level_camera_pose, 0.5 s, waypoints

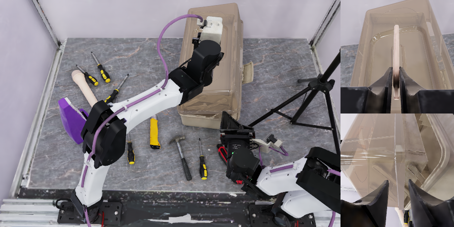R 162 796 438, 16 0 99, 24 97 -4, 31. L 101 679 641, 18 14 97, 98 -1 -18, 8. Camera 962, -2 87 50, 100 3 0
R541699359516500599524597496031 L525670410518514597598499482008

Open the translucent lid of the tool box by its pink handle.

R541700363516501599525597495032 L525670410518514597598499482000
